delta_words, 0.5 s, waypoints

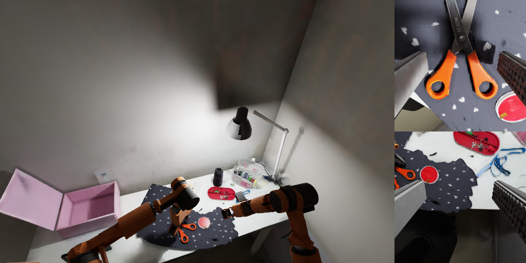R 151 699 363, -14 90 40, 94 0 33, 72. L -58 866 369, 0 100 -1, 53 1 85, 71. Base. Camera 890, 1 64 77, 100 -1 0

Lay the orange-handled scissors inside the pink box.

R right 0 L right 2 up 2 away 1 tipaway 1 close 38
